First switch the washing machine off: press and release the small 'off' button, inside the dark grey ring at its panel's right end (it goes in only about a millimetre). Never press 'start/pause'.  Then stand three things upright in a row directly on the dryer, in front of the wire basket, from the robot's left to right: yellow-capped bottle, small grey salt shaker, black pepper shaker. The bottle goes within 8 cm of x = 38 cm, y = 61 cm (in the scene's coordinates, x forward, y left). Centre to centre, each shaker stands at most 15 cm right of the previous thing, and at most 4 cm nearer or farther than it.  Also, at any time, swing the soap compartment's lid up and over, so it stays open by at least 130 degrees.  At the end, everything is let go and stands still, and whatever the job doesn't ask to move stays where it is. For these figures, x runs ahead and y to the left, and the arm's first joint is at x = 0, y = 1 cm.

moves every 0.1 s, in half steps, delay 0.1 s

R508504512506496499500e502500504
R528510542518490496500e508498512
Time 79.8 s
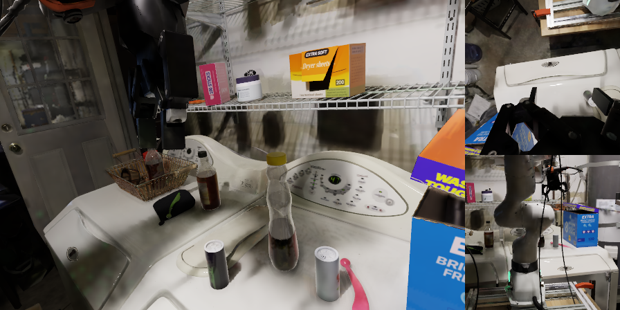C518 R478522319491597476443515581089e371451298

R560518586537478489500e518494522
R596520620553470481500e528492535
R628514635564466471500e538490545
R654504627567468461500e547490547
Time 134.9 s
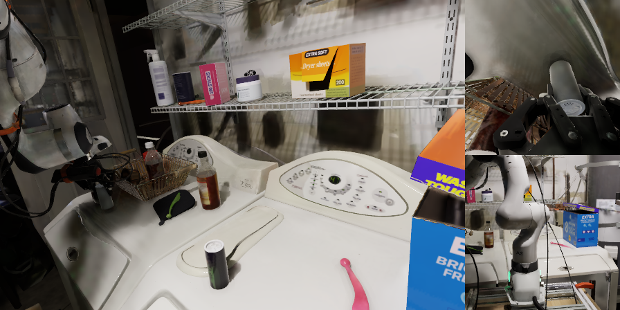C518 R372592467499594534400499498042e392464355

R504508511
R504504511501502498522
R504500511501502498522
R505498509501502498522
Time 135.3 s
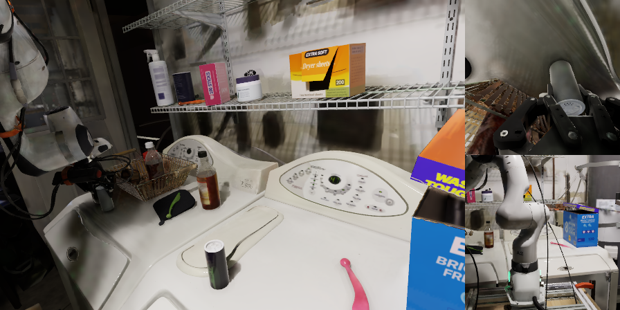C518 R372594467499594534400500498045e392465357

R504498508500502500516
R505500507500502500506
R505500504
R503502502
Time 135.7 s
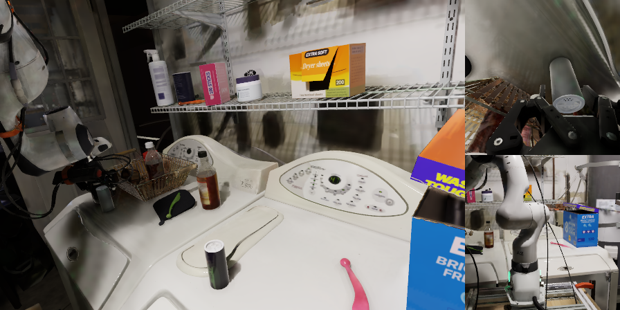C518 R373593468499594535400500499064e392465357

hold
hold
hold
hold
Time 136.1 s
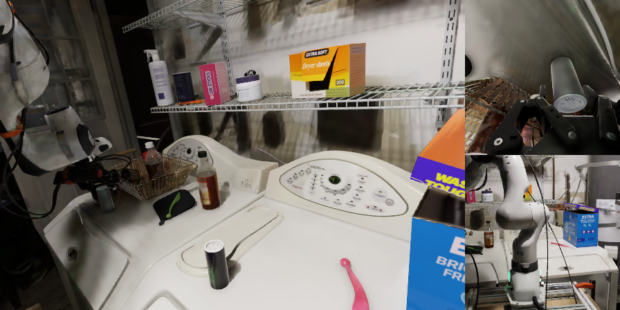C518 R373593468499594535400500499064e392465357

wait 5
R504456495
R507412495
R530404475497506500500
R556412452496510499500
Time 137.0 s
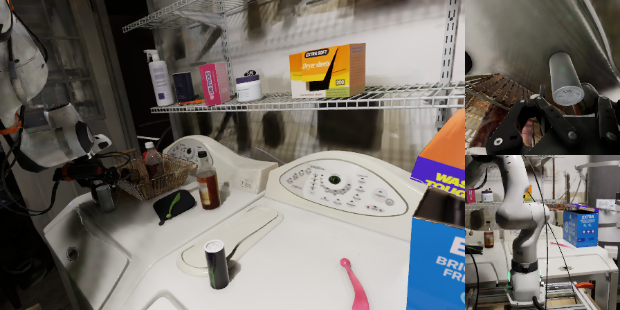C518 R373589470499594535400499501064e392464355

R573434433494514498500
R582460419494514498500
R582476412494512501500
R580482408494512501500
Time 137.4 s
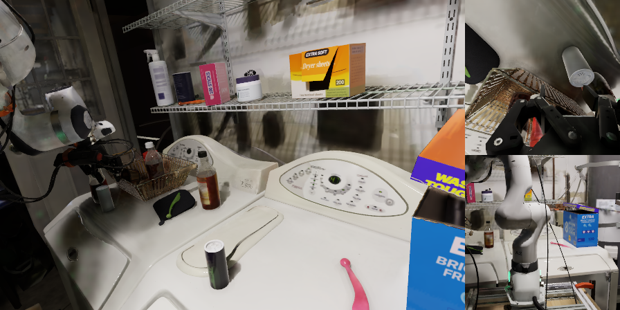C518 R382580466502594534400498510064e392458346

R582482409496512499500
R581482411496514499500
R580480413497514500500
R580480413497514500500
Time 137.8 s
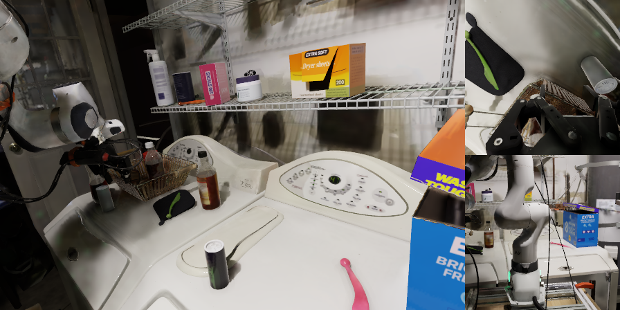C518 R395579457504595531402498518064e391455339

R581480414496514499500
R581480414497514498500
R581482414497514498500
R581482414496514499500
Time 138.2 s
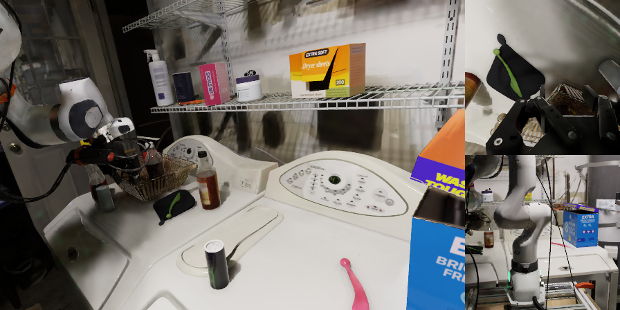C518 R406577448505595530404497528064e390453333

R581482414496514499500
R581482414496514499500
R581482414497514500500
R578484414497516500500
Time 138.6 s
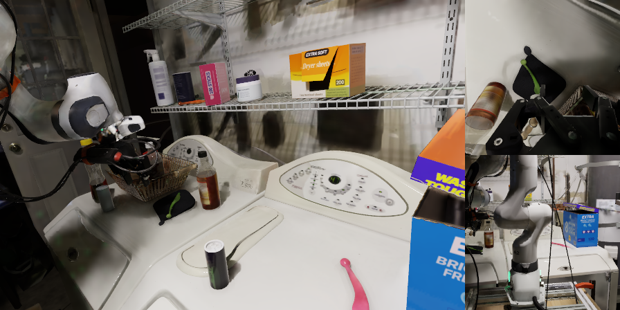C518 R419576439508596527407497536064e389451327

R577484416497516500500
R577484416496516499500
R576484417497516500500
R576486417497516500506
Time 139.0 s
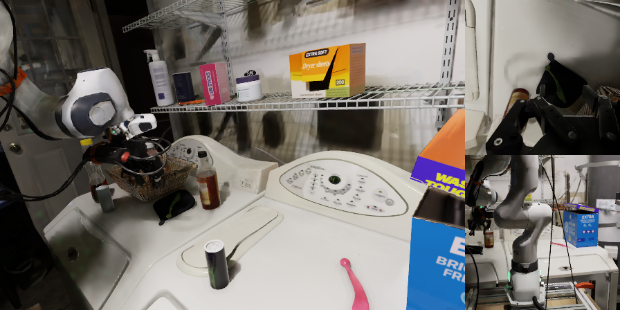C518 R431574430510596525411497546064e388450323

R574486416497516500506
R573488418496516502505
R569488417496516502500
R569490417496516502500
